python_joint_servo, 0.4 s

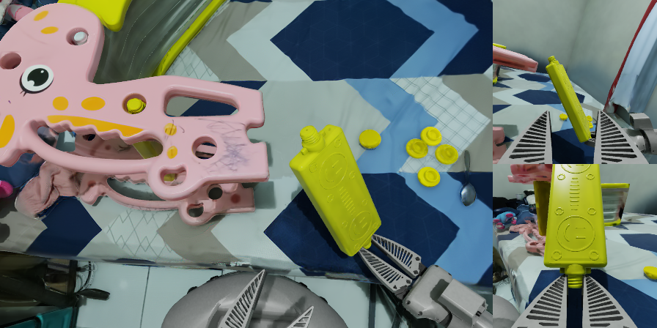R joints -82 -54 0 -96 37 12 39, 437 -215 117, 61 71 -35, 76 -65 -2, 24. L joints 111 8 16 -142 -4 1 -17, 339 -30 280, 83 -55 -9, -50 -81 30, 78. Camera 396 16 791, 29 5 -96, 7 -100 -3
right.servo_j([-1.432, -0.938, 0.008, -1.680, 0.649, 0.205, 0.686])
right.gripper.move(0.024)
left.servo_j([1.939, 0.138, 0.287, -2.476, -0.077, 0.020, -0.292])
left.gripper.move(0.078)

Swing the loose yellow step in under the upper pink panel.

right.servo_j([-1.344, -0.736, -0.073, -1.376, 0.668, 0.575, 0.912])
right.gripper.move(0.000)
left.servo_j([1.873, 0.137, 0.325, -2.392, -0.104, -0.035, -0.335])
left.gripper.move(0.080)
